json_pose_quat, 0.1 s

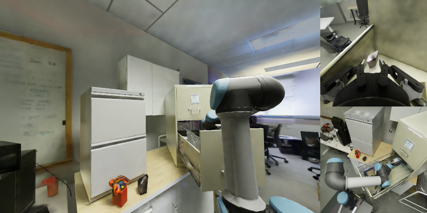R 251 -284 241, -74 4 -67, 8 100 -3, 45. Camera -33 511 543, 81 -59 3, -59 -81 -2
{"arm": {"position": [0.251, -0.284, 0.241], "rotation": [0.405, -0.044, -0.913, -0.003], "gripper": 0.045}}

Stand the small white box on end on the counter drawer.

{"arm": {"position": [0.248, -0.283, 0.237]}}
